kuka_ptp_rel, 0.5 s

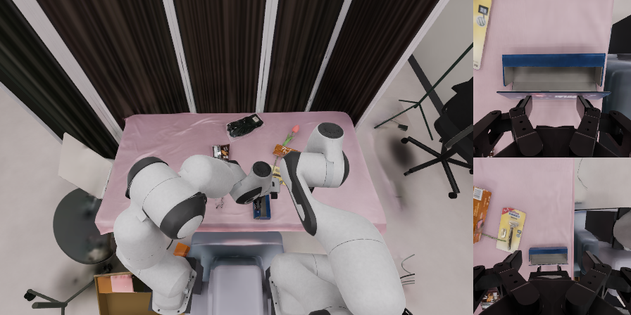R joints -1 -41 -1 -153 -1 112 44, 327 -258 309, 0 0 -100, -100 -1 0, 85. L joints -30 12 -15 -143 9 156 -11, 336 -93 70, 3 -1 -100, -100 -5 -3, 63. Camera -91 -20 1162, 51 3 -86, 5 -100 0

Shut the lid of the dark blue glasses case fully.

L: PTP_REL {A1 -2.15, A2 2.88, A3 0.60, A4 3.20, A5 1.23, A6 -0.37, A7 -2.42}
L: GRIP(62.4)
